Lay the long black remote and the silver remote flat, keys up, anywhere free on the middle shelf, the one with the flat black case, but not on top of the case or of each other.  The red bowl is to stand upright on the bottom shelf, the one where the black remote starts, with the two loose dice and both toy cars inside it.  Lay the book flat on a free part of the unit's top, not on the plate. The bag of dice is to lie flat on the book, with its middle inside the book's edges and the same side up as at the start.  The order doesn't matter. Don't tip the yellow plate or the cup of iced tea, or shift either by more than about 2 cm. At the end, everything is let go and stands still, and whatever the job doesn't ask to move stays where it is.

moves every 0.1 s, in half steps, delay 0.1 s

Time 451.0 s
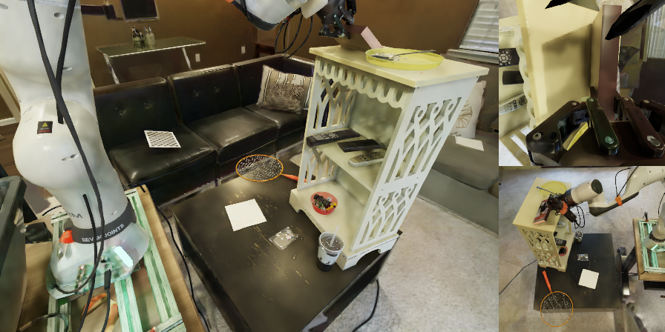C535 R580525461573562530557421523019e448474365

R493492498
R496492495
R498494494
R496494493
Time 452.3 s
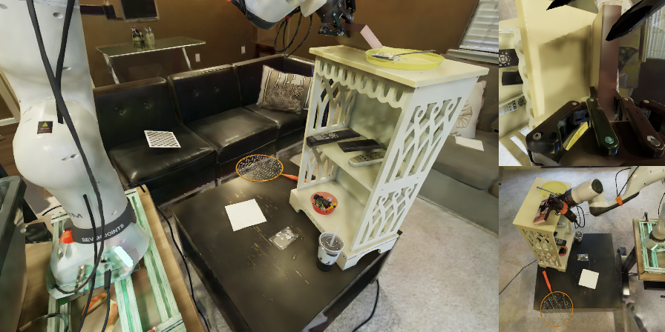C535 R580525461573561530557421523019e448474365

hold
hold
hold
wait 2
R500500500500500500531
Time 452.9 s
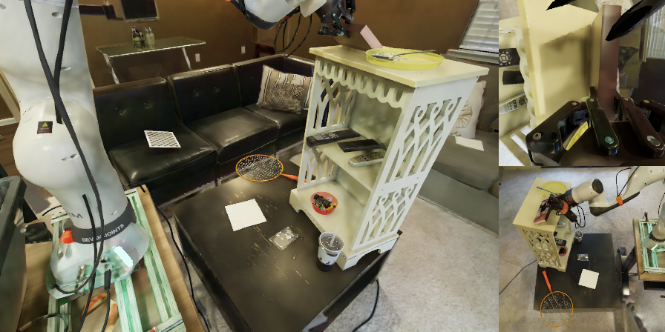C535 R579525461573562530557421523019e448474365

R501502502500500500531
R500514500500500500531
R498528501498500501522
R493538498498500501514
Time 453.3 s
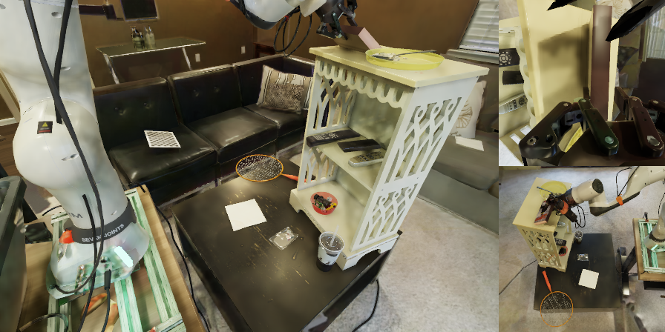C535 R579525461573562530557421523040e447474365

R489544496499500498505
R478534492
R465522490
R457510486
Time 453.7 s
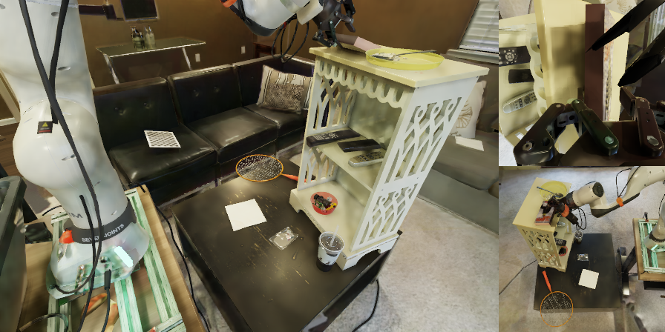C535 R577530459573562528558422523049e447474364

R450502484
R446496482
R446494482
R444496479
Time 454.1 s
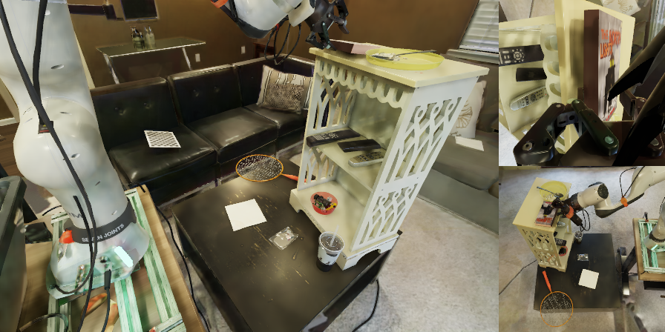C535 R571530457573562528558422523049e442472362

R441502479500496500500
R430518472497490503500
R418530467494486505500
R418552464488478507500
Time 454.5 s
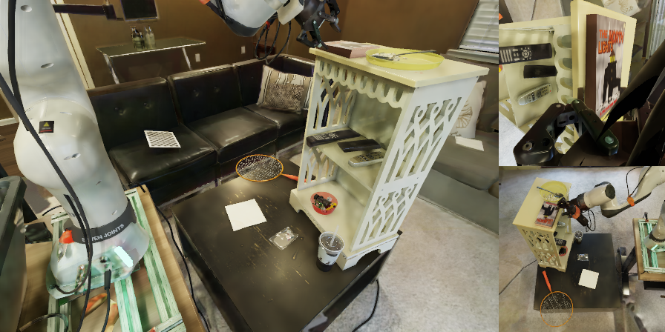C535 R564529454573563528558422524049e436469358

R421566465483472511500
R437562472485474510500
R448570476484472508500
R456578479482468510500
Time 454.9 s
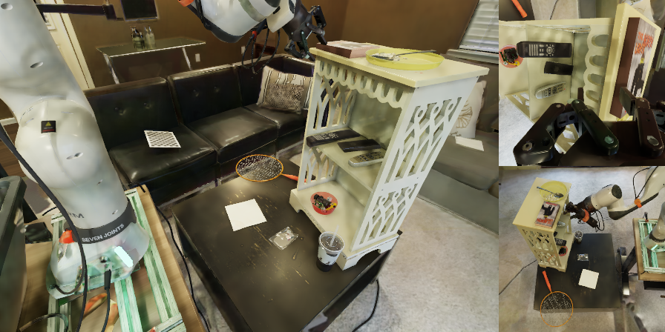C535 R554537448567568529559427536049e429467354

R462578482482468510500
R467584483482468510500
R470586483481466508500
R474582485482466507500
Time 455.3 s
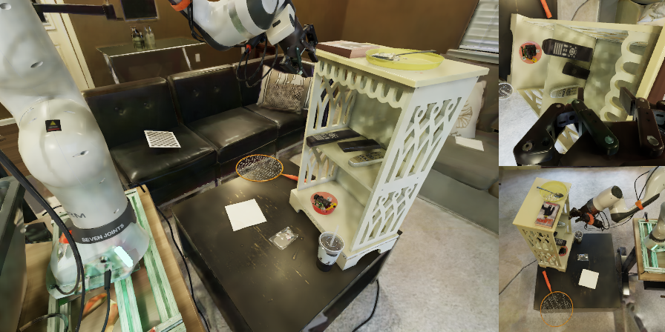C535 R548549444558575530557436551049e429467353

R478586487482466507500
R484592490484466506500
R488592492484466506500
R492598491484466506500
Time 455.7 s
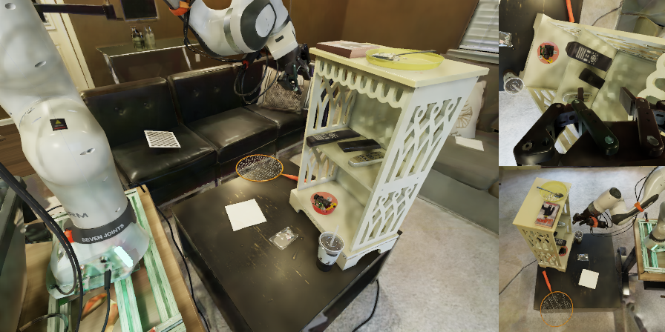C535 R543561440550581531552444565049e430467353

R495600491483466504500
R497600490483466504500
R502572496487474500500
R503572497489476499500
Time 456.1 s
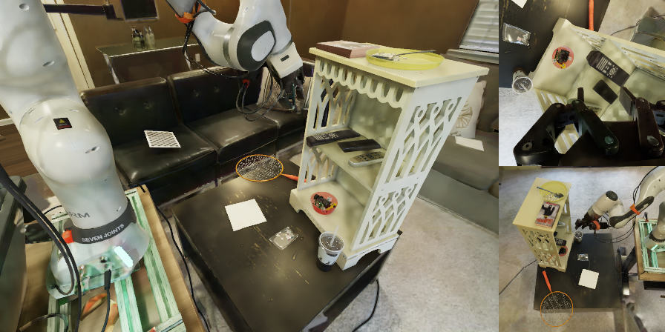C535 R541575437541586530543453577049e434468356

R503578495487474497500
R499592490486470499500
R504576492489476499500
R506580492489476499500
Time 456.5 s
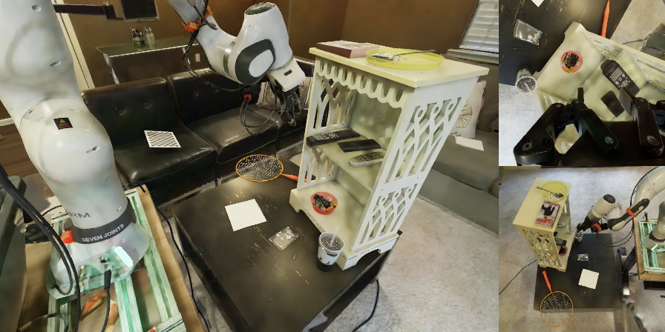C535 R539586435536589528535459585049e437470359

R506584492487474497500
R505594491486472496500
R509578492489478496500
R511584491489478496500
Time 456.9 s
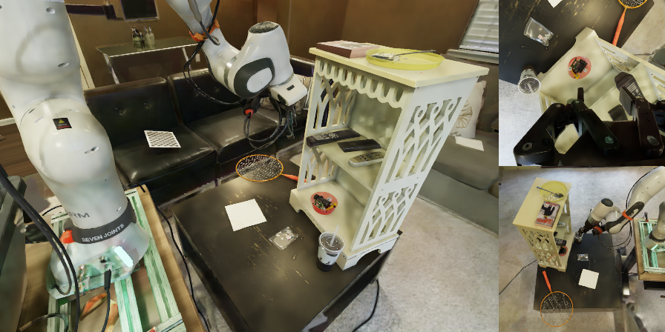C535 R537597432532591526525466591049e442472363

R511588491489476496500
R511596488488474495500
R512580493491480495500
R512584493491480495500
